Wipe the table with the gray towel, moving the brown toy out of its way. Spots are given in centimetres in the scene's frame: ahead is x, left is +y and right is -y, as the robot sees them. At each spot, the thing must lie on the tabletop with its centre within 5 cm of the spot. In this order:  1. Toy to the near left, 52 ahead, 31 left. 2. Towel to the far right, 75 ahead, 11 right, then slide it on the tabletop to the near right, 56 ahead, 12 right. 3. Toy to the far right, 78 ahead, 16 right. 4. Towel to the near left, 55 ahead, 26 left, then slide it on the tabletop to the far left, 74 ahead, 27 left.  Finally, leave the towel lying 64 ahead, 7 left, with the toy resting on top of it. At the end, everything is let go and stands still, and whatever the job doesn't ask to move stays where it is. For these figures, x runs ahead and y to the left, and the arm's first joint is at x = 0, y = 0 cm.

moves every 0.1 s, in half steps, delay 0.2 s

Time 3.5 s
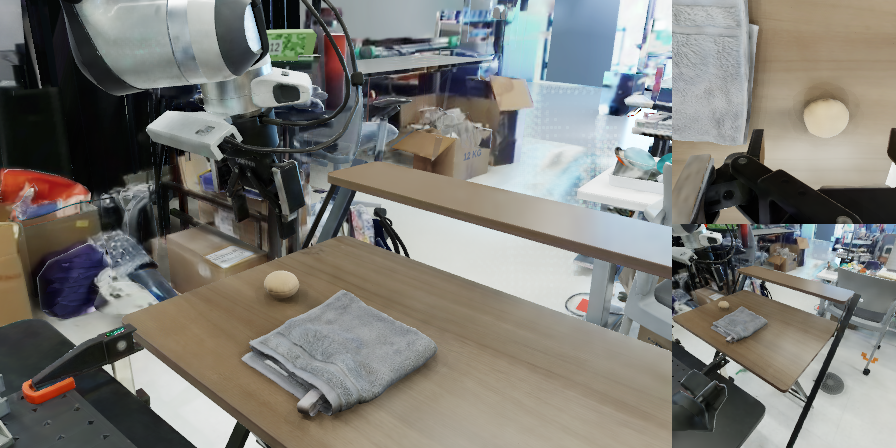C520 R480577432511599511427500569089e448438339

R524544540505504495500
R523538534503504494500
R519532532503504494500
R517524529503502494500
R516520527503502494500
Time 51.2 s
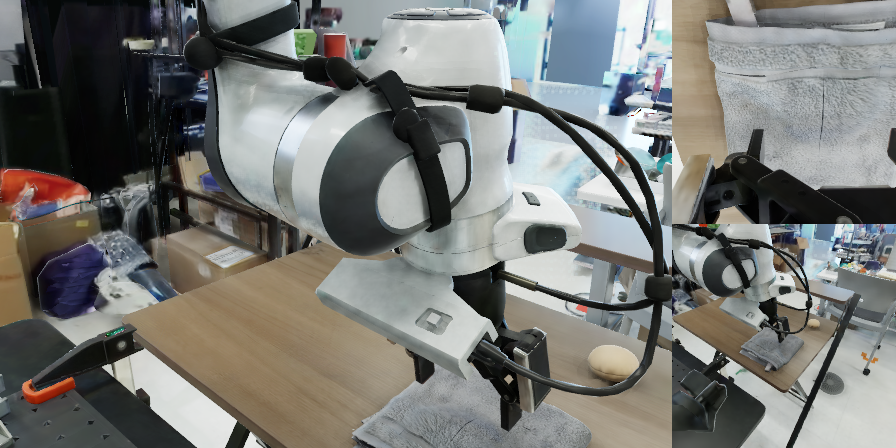C520 R534591360516598515430500572089e474438312

R505526509
R509556518498498502500
R512574524
R515584529
R515566521
R516542513
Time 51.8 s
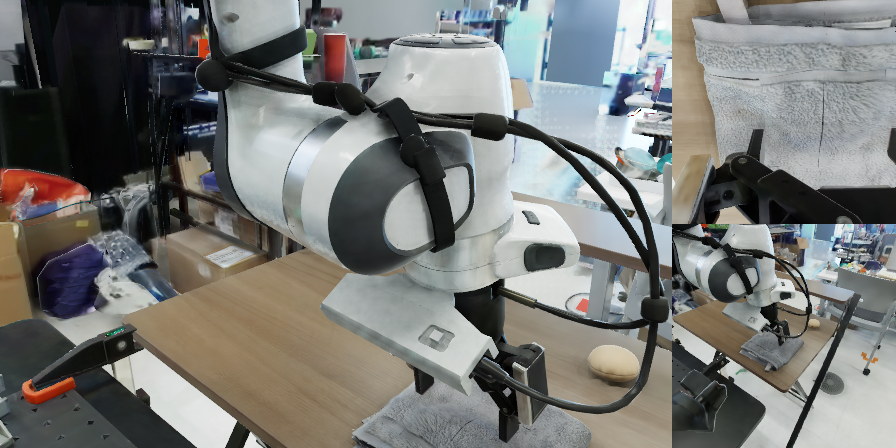C520 R534597362514598515430499571089e476442314

R501522520
R479512529
R456512545
R437512558
R434512556
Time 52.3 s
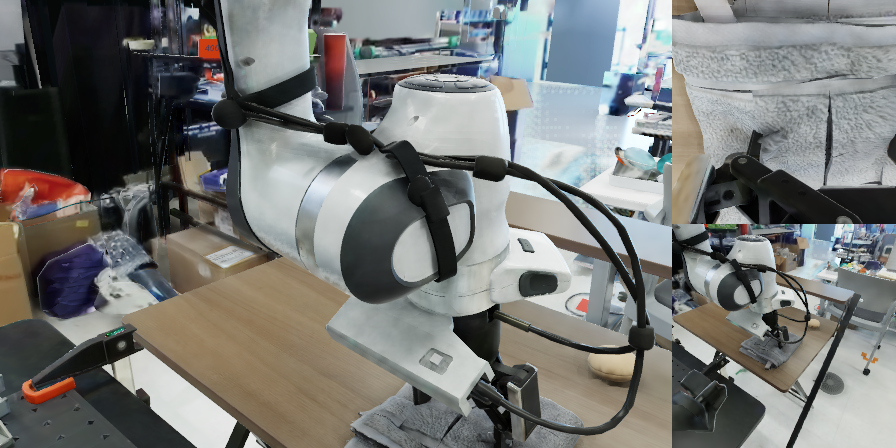C520 R534602367513598515429499571089e478448318

R428512555
R427512550
R425512546
R419510547
R417510547
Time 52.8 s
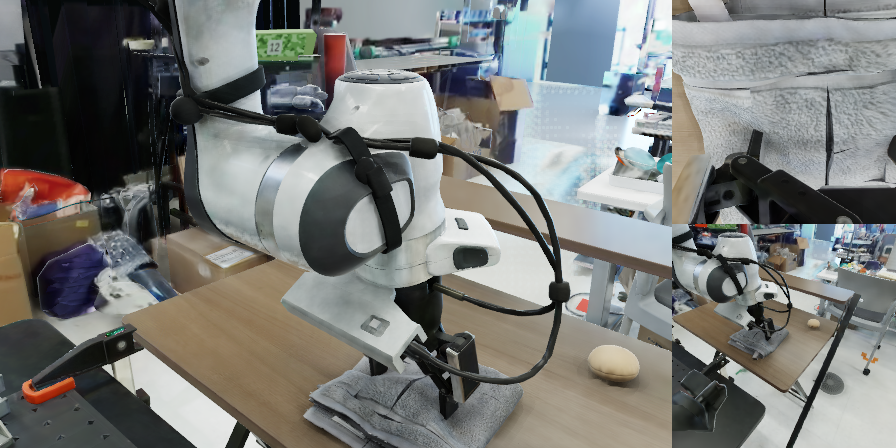C520 R523603380514598515428499570089e471448327

R417510545
R415508545
R415506545
R420506543
R420506543
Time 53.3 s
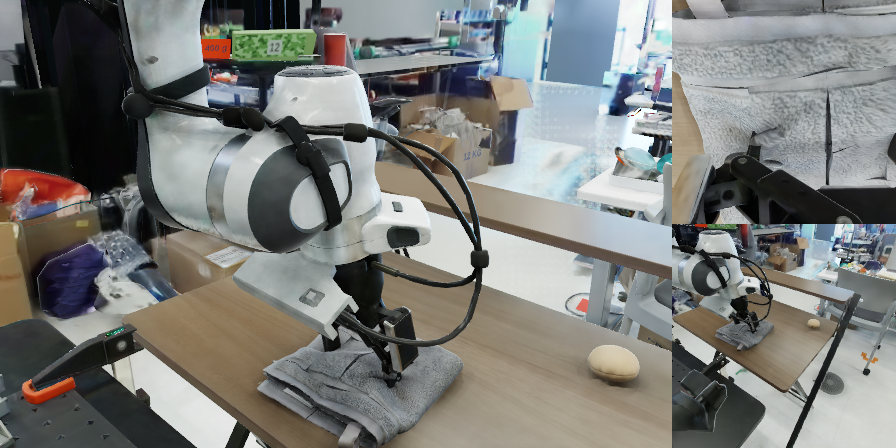C520 R510603392514598515428499570089e462448337

R422506544
R428508545
R432510545
R435510550
R439512551
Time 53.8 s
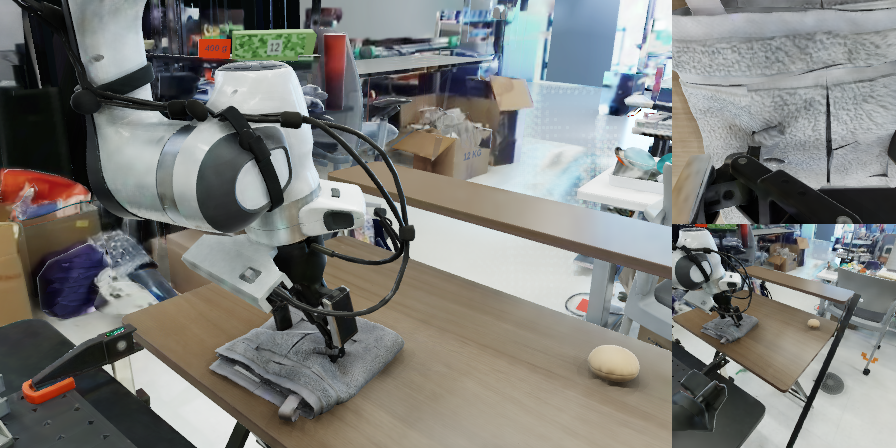C520 R495603404513598515428499570089e452448344

R438512554
R438512556
R440514557
R442514555
R449514548
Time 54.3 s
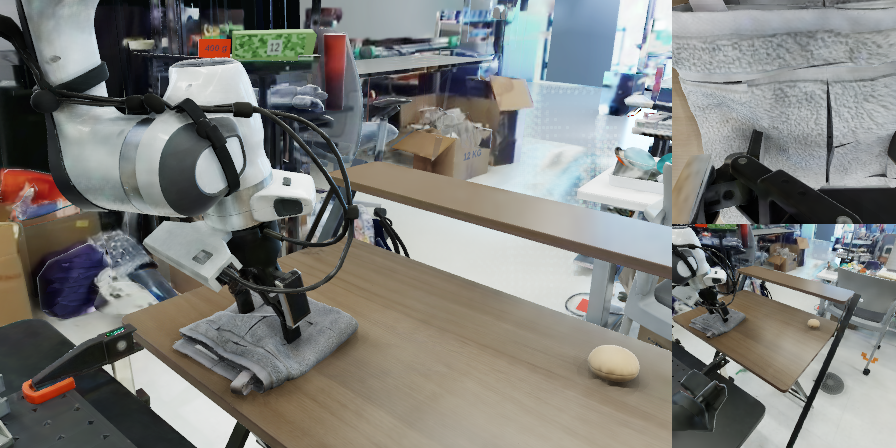C520 R481603415514598515428499570089e442449350

R459516540
R468516531
R480516521
R485516516
R486516514
